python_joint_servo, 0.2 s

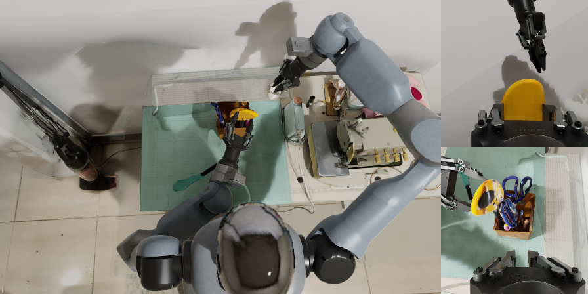R joints -113 -51 85 77 55 -20 -76, 530 -148 299, -2 37 -93, 100 7 0, 18. L joints 55 -65 21 -132 17 38 -22, 453 -42 270, 93 -36 8, -25 -78 -58, 58. Camera 37 49 1267, 29 0 -96, -5 -100 -1
right.servo_j([-1.968, -0.890, 1.478, 1.335, 0.953, -0.351, -1.332])
right.gripper.move(0.018)
left.servo_j([0.960, -1.136, 0.369, -2.298, 0.300, 0.657, -0.383])
left.gripper.move(0.058)

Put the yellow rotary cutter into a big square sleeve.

right.gripper.move(0.019)
left.servo_j([0.976, -1.144, 0.375, -2.280, 0.313, 0.650, -0.400])
left.gripper.move(0.017)
